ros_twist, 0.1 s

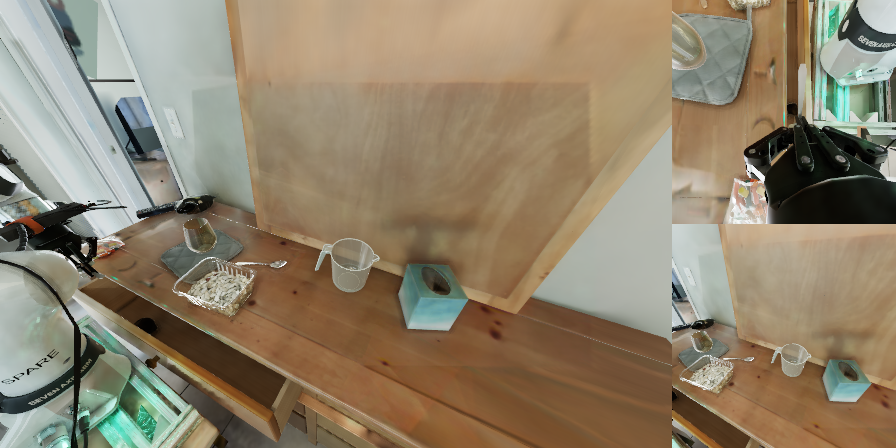R 149 219 48, 8 -42 -91, -100 -8 -5, 6. Camera 77 -567 536, 75 34 -57, 45 -89 5

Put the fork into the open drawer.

twist: {linear: {x: -0.005, y: -0.003, z: -0.060}, angular: {x: 0.03, y: -0.10, z: 0.01}}
gripper: {position: 0.000}
